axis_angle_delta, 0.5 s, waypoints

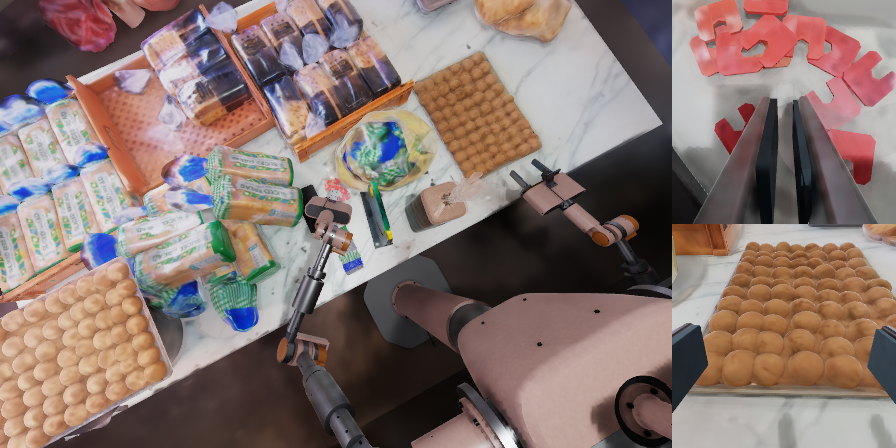R 362 -410 131, 92 1 -39, 1 -100 0, 78. L 583 183 18, 38 -34 -86, -67 -75 0, 6. Camera 372 288 1048, 12 -7 -99, -46 -89 0

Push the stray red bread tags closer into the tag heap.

right position: -0.1 0.0 -0.3; rotation: 0.30 0.89 -0.35 0.2; gripper: 7.7
left position: 0.3 0.4 0.0; rotation: 0.74 0.67 -0.02 0.7; gripper: 0.5
